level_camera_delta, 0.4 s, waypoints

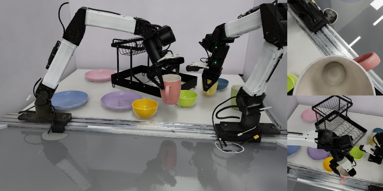R 275 380 1018, -21 97 12, -41 3 -91, 36. L 101 325 905, 42 81 -41, -75 6 -66, 81. Camera 498, 0 38 92, 100 0 0

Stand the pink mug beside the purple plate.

R471505507504487495499 L434495525495514507460
